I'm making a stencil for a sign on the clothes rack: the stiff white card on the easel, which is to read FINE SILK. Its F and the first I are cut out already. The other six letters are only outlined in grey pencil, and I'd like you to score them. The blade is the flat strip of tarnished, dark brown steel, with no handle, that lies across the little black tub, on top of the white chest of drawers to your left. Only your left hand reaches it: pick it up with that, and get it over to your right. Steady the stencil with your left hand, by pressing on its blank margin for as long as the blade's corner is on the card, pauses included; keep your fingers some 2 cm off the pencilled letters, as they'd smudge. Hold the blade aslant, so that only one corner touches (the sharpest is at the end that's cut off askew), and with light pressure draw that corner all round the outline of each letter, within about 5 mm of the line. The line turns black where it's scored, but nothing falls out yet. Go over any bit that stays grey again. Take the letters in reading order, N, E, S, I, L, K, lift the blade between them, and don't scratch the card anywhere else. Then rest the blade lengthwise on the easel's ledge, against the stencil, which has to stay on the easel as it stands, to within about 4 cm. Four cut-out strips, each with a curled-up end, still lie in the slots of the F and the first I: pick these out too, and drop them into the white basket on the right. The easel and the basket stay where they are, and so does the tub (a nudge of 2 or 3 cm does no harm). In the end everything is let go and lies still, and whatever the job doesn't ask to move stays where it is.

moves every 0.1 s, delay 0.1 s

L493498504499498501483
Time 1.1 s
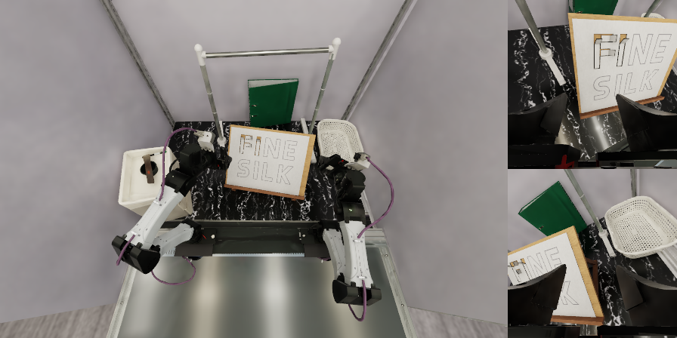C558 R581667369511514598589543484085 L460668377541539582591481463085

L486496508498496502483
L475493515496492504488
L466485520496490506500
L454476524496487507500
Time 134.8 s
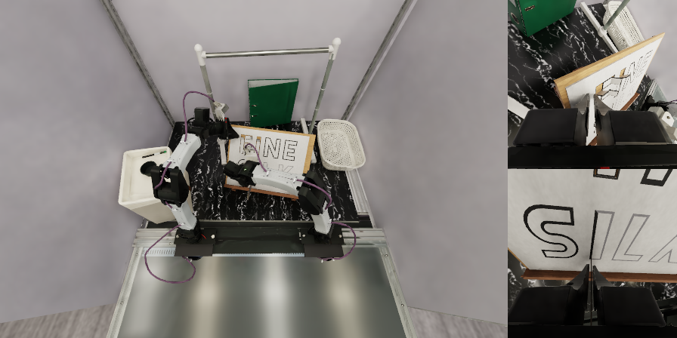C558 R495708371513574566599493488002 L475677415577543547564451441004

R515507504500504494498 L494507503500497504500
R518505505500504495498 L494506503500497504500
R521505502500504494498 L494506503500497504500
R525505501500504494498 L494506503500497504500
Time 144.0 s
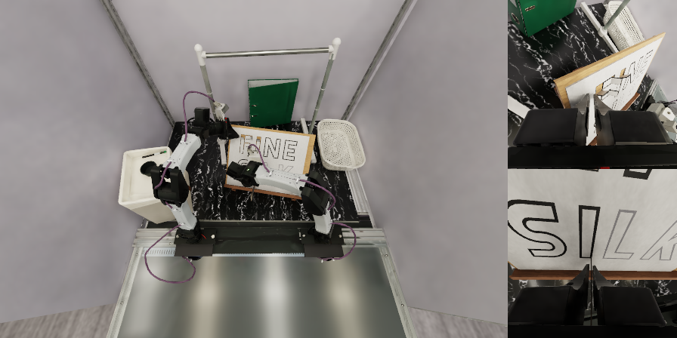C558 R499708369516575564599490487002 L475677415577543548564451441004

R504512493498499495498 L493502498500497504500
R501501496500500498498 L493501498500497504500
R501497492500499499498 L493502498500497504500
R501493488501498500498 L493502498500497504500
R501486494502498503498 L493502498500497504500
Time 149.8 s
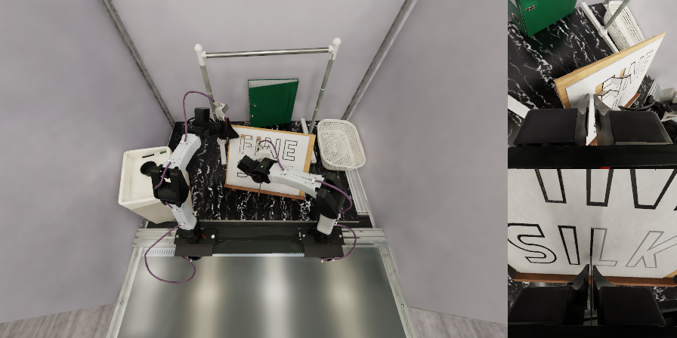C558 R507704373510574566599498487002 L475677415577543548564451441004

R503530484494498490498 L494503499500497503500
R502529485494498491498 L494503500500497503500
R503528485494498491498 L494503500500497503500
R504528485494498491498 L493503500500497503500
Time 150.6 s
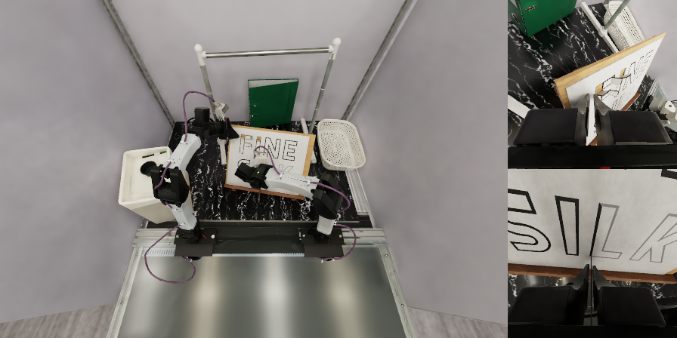C558 R506709368511576564599493492002 L475677415577543548564451441004

R529506500499505494498 L494503500500497503500
R531506499499506493498 L494503500500497503500
R531506499499506493498 L494503500500497503500
R531506498500505493498 L494503500500497503500
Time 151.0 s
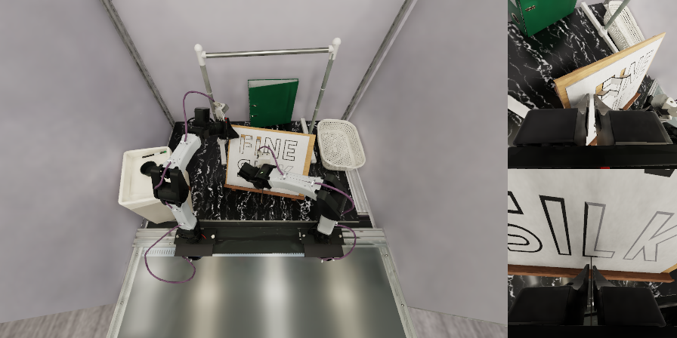C558 R509709367511577563599493490002 L475677415577543548564451441004

R532506498500505492498 L494503500500497503500
R532506498500505492498 L494503500500497503500
R530505499500505492498 L494503500500497503500
R531505498500505492498 L494504500500497503500
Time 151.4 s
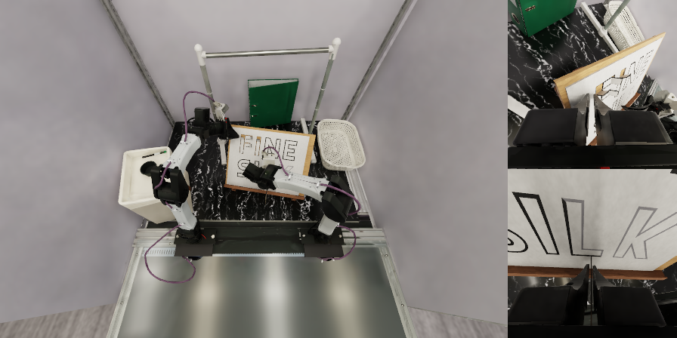C558 R515709366513577562599493488002 L475677415577543548564451441004

R528505499500505492498 L494504500500497503500
R525505500500505492498 L494504500500497503500
R514502498501502493498 L494504500500497503500
R507500495502500494498 L494504500500497503500
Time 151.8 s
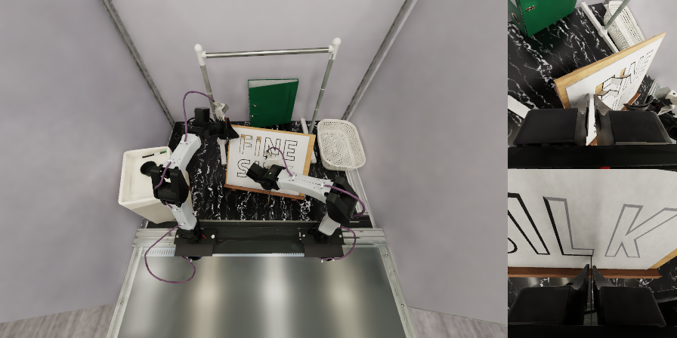C558 R518709365514577562599493487002 L475677415577543548564451441004

R508500495502500494498 L494504500500497503500
R509496493502499495498 L494504500500497503500
R508492490503498497498 L494504500500497503500
R506485493504499501498 L494504500500497503500
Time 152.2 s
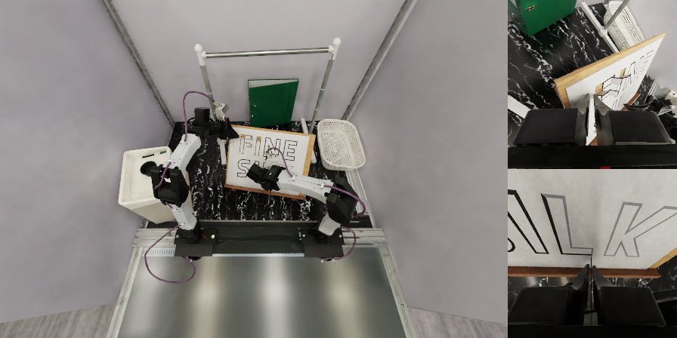C558 R518709364514577562599492488002 L475677415577543548564451441004

R504480498505500505498 L494504500500497503500
R504486502504501503498 L494504500500497503500
R504494502 L494504500500497503500
R504502501 L494504500500497503500
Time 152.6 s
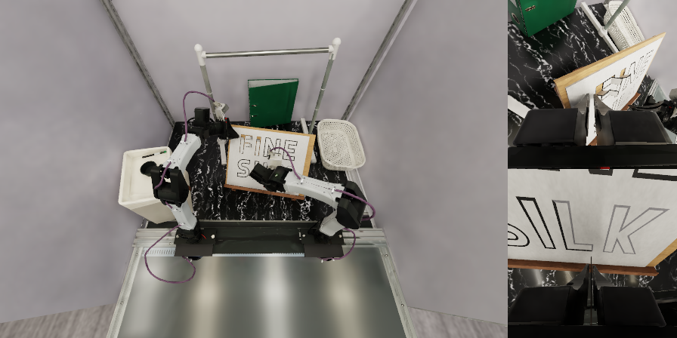C558 R518703363508575565599500489002 L475677415577543548564451441004

R504504501500500497498 L494504500500497503500
R504504501500501497498 L494504500500497503500
R503504501500501497498 L494504500500497503500
R502503501 L494504500500497503500
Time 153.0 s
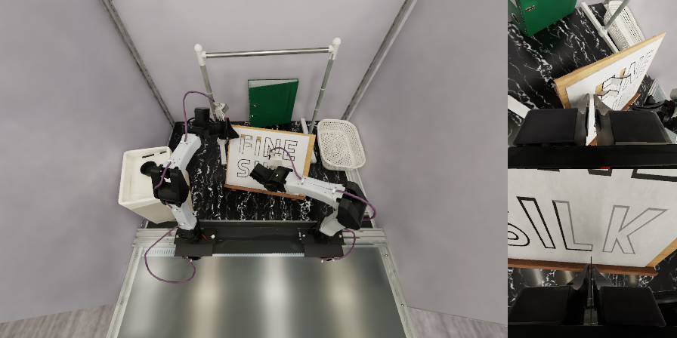C558 R519703363508575565599500489002 L475677415577543548564451441004

R502502501 L494504500500497503500
R502502502 L494504500500497503500
R502501501 L494504500500497503500
L494504500500497503500
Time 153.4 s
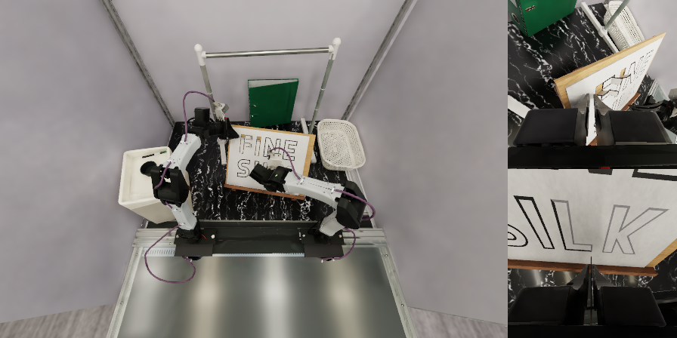C558 R519704363509575565599498489002 L475677415577543548564451441004

L494504500500497503500
L494504500500497503500
L494504500500497503500
L494504500500497503500
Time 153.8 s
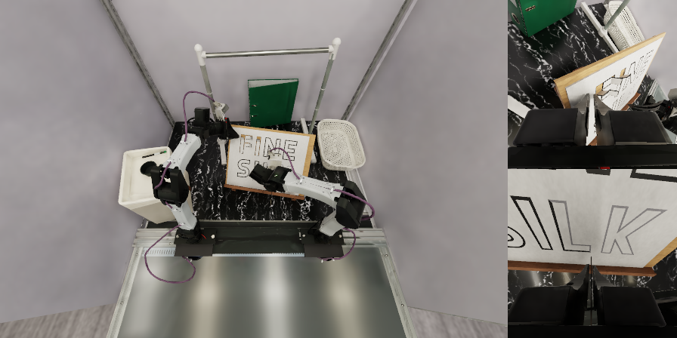C558 R519704363510575565599497488002 L475677415577543548564451441004

L494504500500497503500
R499499501 L494504500500497503500
R499498501 L494504500500497503500
R491486512503502504498 L494504500500497503500
R483473522506505507498 L494504500500497503500
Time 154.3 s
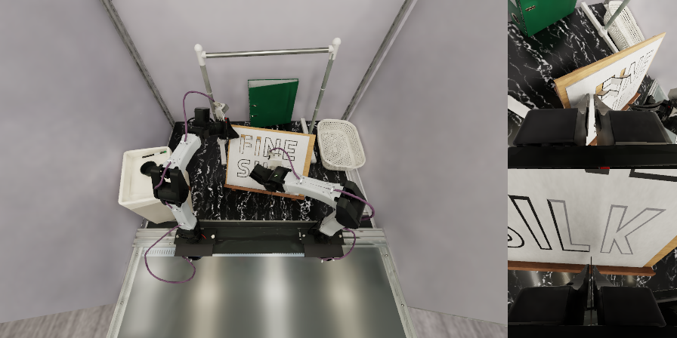C558 R519704363510575565599497488002 L475677415577543548564451441004

R476463534508508509498 L494504500500497503500
R474462539509509509498 L494504500500497503500
R478469538508510507498 L494504500500497503500
R482476536507509505498 L494504500500497503500
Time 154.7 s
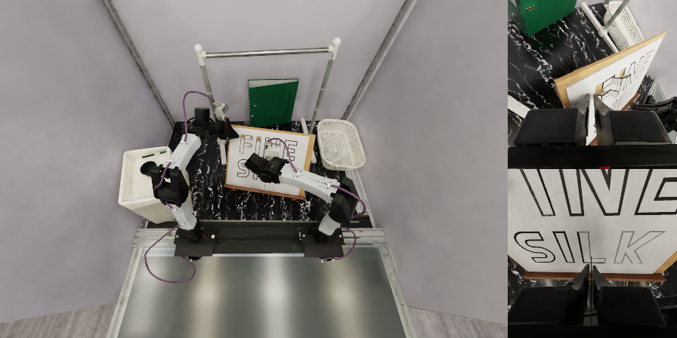C558 R512693374508571570598507481002 L475677415577543548564451441004

R488483528505508504498 L494504500500497503500
R494492514502503503498 L494504500500497503500
R498499502500498502498 L494504500500497503500
R501502497499496502498 L494504500500497503500
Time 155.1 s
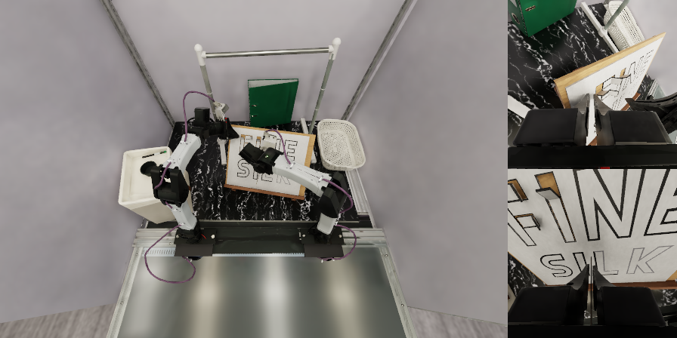C558 R508689382511568573596512474002 L475677415577543548564451441004

R502503497498496502498 L494504500500497503500
R501501497499496503498 L494504500500497503500
R499497498499495505498 L494504500500497503500
R499496497499495505498 L494504500500497503500
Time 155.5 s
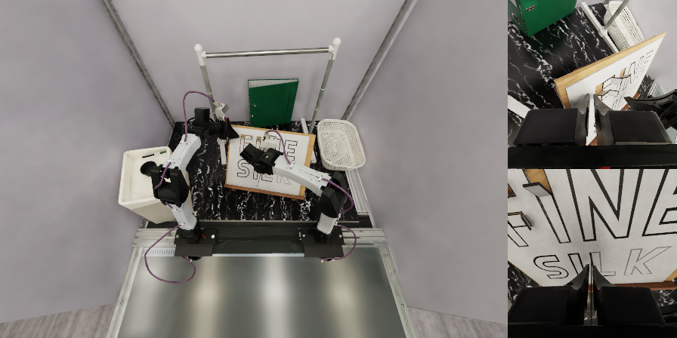C558 R509691382512568572596510475002 L475677415577543548564451441004

R498496497499494504498 L494504500500497503500
R496496497499495504498 L494504500500497503500
R495497496499495504498 L494504500500497503500
R495497496499495504498 L494504500500497503500
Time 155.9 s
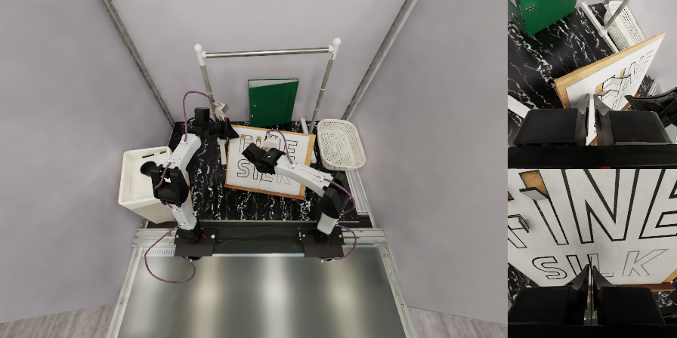C558 R511691383511568572596510475002 L475677415577543548564451441004

R495497496499495504498 L494504500500497503500
R493498502500497503498 L494504500500497503500
R492498508500500502498 L494504500500497503500
R493500511 L494504500500497503500
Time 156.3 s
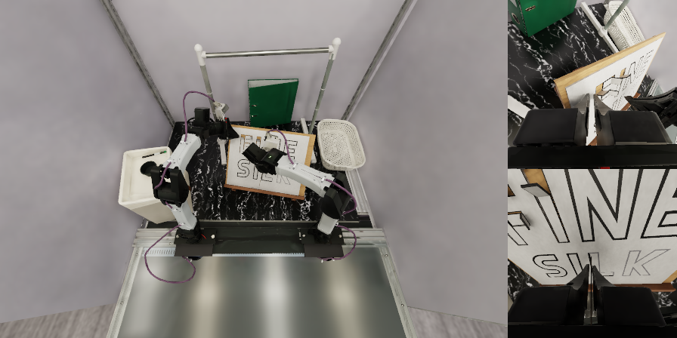C558 R510691382509569572597511477002 L475677415577543548564451441004

R493502511 L494504500500497503500
R496507509499502500498 L494504500500497503500
R496508508498502499498 L494504500500497503500
R497508508 L494504500500497503500
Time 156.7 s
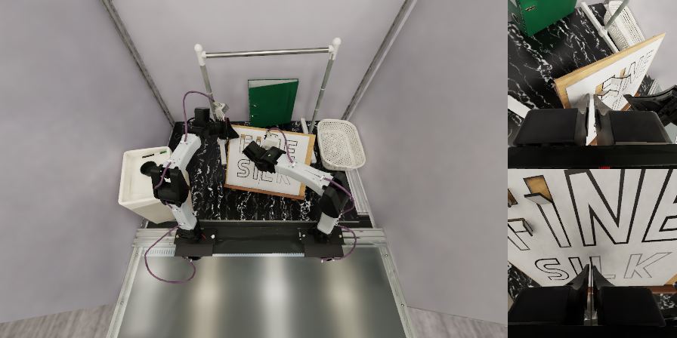C558 R510691384510569572596511476002 L475677415577543548564451441004

R499508508499502498498 L494504500500497503500
R507511502498502497498 L494504500500497503500
R513514498497502495498 L494504500500497503500
R518514497497503495498 L494504500500497503500
R522514496496504495498 L494504500500497503500
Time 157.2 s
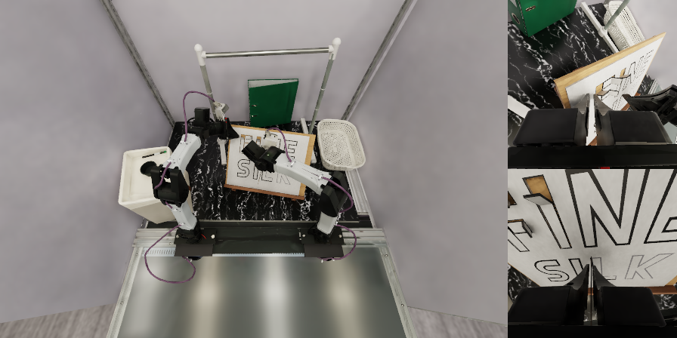C558 R510691385510569572596511476002 L475677415577543548564451441004

R526513495496504494498 L494504500500497503500
R527512496496505494498 L494504500500497503500
R517518492495502494498 L494504500500497503500
R506525489493499493498 L494504500500497503500
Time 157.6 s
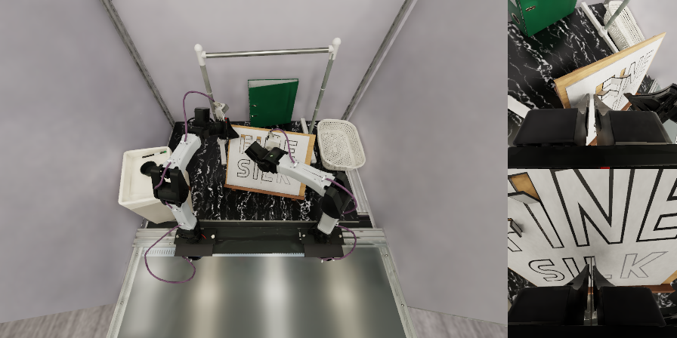C558 R513692383511570571596511474002 L475677415577543548564451441004

R502527487492498492498 L494504501500497503500
R502529485492497492498 L494504501500497503500
R502532483492497491498 L494504500500497503500
R502533482491497490498 L494504500500497503500
